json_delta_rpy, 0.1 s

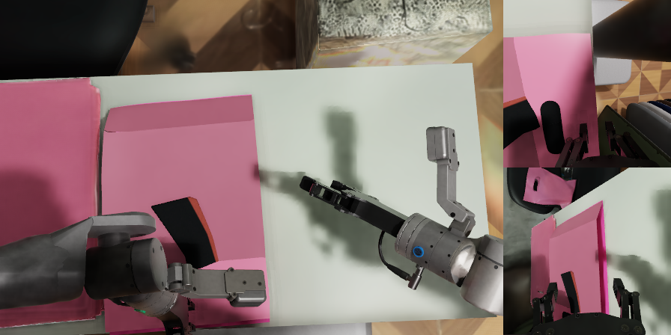R 326 -47 132, 50 71 -50, 8 -61 -79, 71. L 144 143 67, -22 -19 -96, -97 -9 24, 24. Camera 166 52 985, 21 0 -98, 1 -100 0

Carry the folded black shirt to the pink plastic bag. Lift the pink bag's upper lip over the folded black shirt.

{"right": {"grip": 1.00}, "left": {"position": {"x": 7.8, "y": 0.3, "z": 11.8}, "rotation": {"roll": -0.1, "pitch": 0.1, "yaw": -0.1}, "grip": 0.53}}
